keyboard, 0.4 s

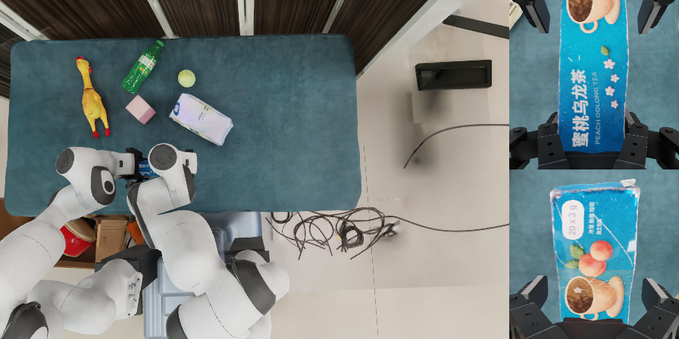R -287 1171 96, -18 98 -1, 3 0 -100, 85. L -381 1176 93, 34 94 1, 4 0 -100, 47. Camera 1315, 1 100 8, 100 -1 0

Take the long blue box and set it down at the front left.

R> d9 r49 L> a32 f1 x1
